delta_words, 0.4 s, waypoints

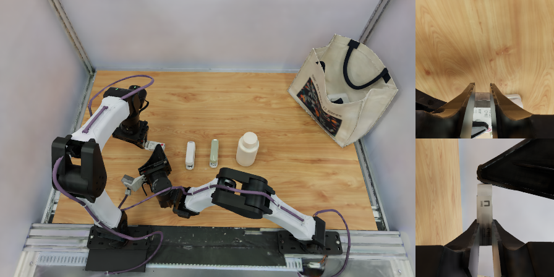R -177 855 455, -44 2 90, -2 -100 1, 15. L -236 849 478, -20 98 4, 21 1 98, 18. Camera 970, -1 86 50, 100 1 0

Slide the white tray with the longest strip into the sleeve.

R right 0 tipaway 0 close 3 L right 10 near 2 tipaway 0 close 1
